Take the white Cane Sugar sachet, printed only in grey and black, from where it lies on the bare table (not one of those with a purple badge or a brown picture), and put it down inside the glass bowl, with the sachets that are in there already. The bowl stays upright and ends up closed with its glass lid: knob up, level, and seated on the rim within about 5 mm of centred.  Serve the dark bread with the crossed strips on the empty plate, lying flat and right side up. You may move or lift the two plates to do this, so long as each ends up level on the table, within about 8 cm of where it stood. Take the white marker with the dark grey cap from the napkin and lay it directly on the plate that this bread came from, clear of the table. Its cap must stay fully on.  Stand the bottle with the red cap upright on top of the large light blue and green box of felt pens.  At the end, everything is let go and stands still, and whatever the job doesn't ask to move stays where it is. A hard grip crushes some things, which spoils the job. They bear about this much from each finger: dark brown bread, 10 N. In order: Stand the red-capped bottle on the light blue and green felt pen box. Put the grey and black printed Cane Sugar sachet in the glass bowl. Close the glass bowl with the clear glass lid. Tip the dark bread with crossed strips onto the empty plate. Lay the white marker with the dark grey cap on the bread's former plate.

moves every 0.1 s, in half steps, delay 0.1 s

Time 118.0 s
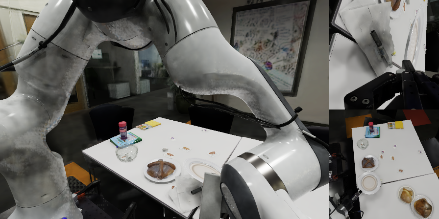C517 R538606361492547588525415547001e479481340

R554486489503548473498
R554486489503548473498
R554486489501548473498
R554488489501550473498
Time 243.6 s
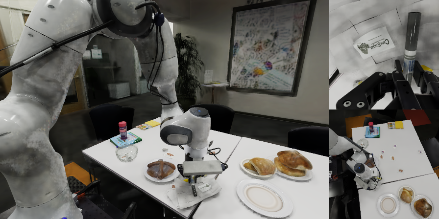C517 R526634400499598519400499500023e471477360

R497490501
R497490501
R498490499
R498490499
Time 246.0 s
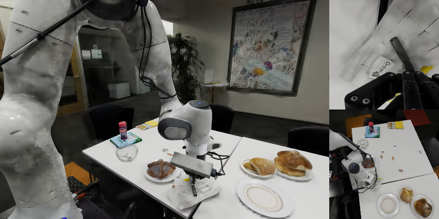C517 R526626389501599514416493553000e463470360

R496496480502552511500
R496498482502552511500
R496498482501554511500
R494498481501554511500
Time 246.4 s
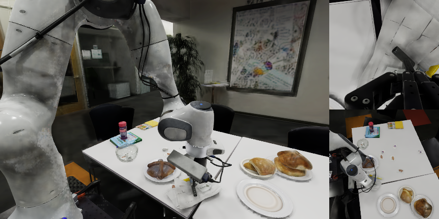C517 R526626385500599514433490574000e462469360

R494498481501554511500
R496498482502552511500
R496498488504538508500
R497498490504534508500
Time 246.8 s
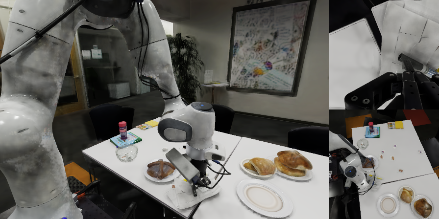C517 R525626381499599512455489589000e462469360

R497498490504532508500
R497498490502532507500
R497498490502534507500
R497498490502536507500
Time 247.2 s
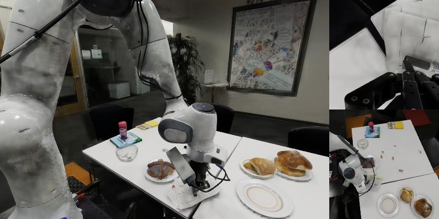C517 R525626378499599512470488595000e461469360

R496498494504530506500
R496498499504520506500
R497498503503512503500
R498498506504506501500
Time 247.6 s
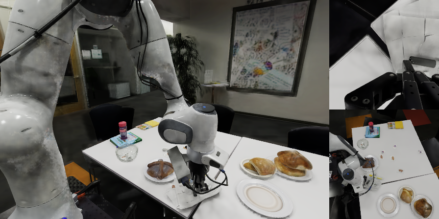C517 R525626376498599512483488598000e461469360

R497498508
R497498508
R498500506
R499500504
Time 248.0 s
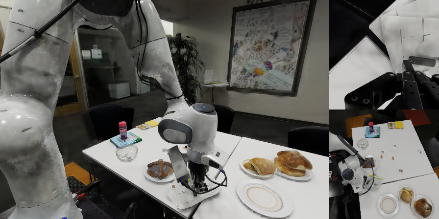C517 R525626376498599513486487598000e461469360

hold
hold
hold
hold
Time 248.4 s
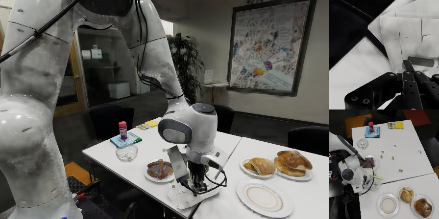C517 R525626376498599513486486598000e461469360

R501516504508504503500
R502530507514508503500
R503538503514508503500
R510544497509506503500
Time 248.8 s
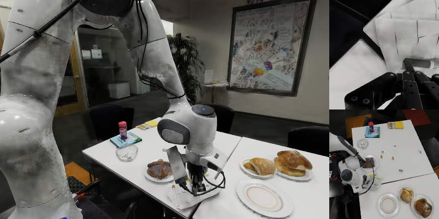C517 R524627378498598518487482598000e462469360

R514546496
R515548499
R512548502
R513546500
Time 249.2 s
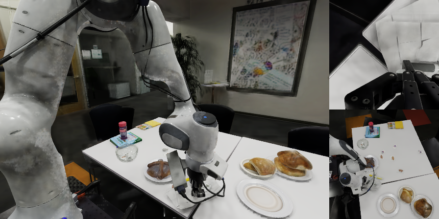C517 R523631377497598522489478597000e465471358

R512544496
R513544494
R513542492
R514542490495502496500
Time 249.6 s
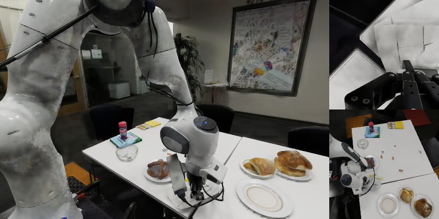C517 R522634378495597523489477597000e468473359

R514542490495502496500
R513542492495502496500
R513538492495502496500
R513534492495502496500
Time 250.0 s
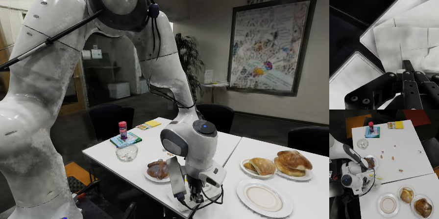C517 R522636378496597523489477597000e470475359

R513534494494502498500
R511534493494502498514
R511534493494502498505
R511536493494502498505
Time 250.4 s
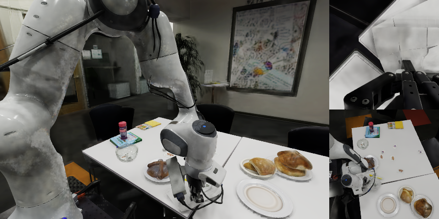C517 R523636379497597523489476597007e470475359

R508540488492502499500
R508538490494502500505
R508538488494502500500
R508538488494502500505
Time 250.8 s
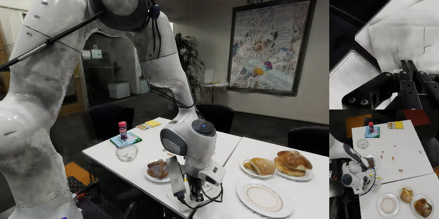C517 R523636380497597523489476596009e470475359

R506540487494504500500
R506540487494504500500
R507540485492504499500
R507540485492502499500
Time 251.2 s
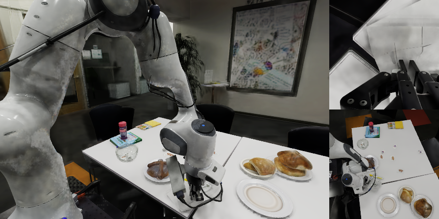C517 R523636380497597524489476596012e470475359

R507540485494502500500
R505540485494502500500
R505540485494502500500
R505540485494502500500
R505540485494502500500
R503526491494502500500
R499510496494502500500
R500498494494500500487
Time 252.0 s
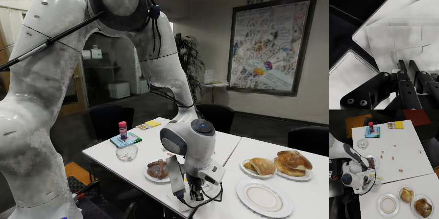C517 R523636381498597524489476597012e470475359

R501486492494500500487
R504482482493498502490
R506480475493498502500
R503482478
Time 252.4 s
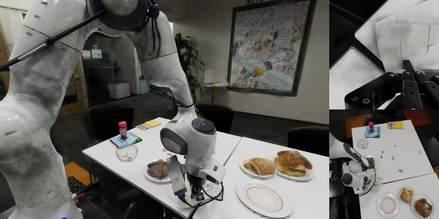C517 R524636379498597522488478597000e470475359

R505486485497496503500
R505490491499494504500
R506492496499494504500
R510494501499494504500
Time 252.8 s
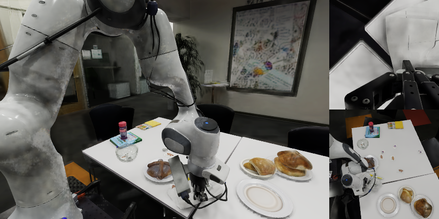C517 R526635377498598521486479597000e469474359

R513496505499494504500
R515498507499494504500
R513502506497494503500
R509504505
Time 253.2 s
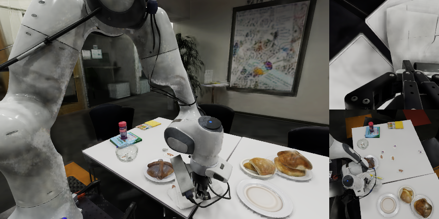C517 R528634378497598522482478596000e469474359

R504506501
R500508500
R499508497
R499508496
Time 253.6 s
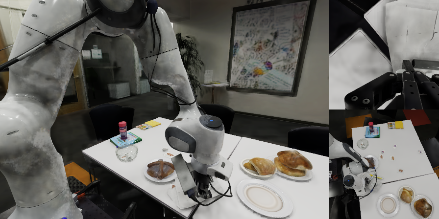C517 R528633379497598522480478596000e469474359

R501508496
R501506498
R500506500
hold
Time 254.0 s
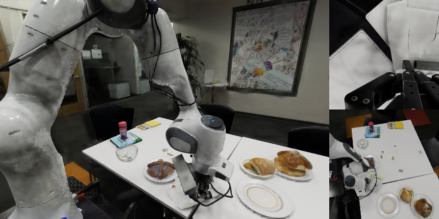C517 R528634378496598520481479596000e469475360

hold
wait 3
R499494502
R498490506
R499490508
